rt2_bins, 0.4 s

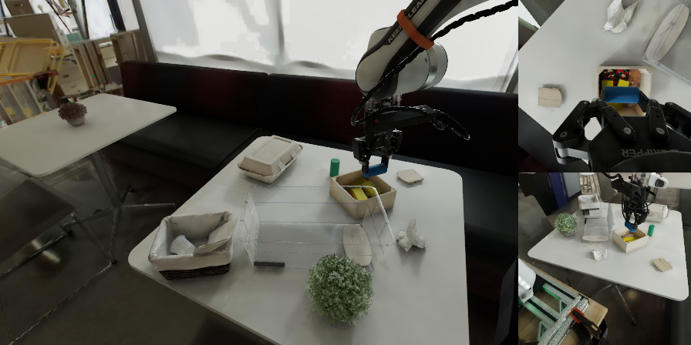R 465 -221 123, -10 8 -99, 53 85 1, 60. Camera 272 471 573, 55 -62 -56, -77 -63 -7

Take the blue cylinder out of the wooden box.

0 169 60 124 120 115 126 196
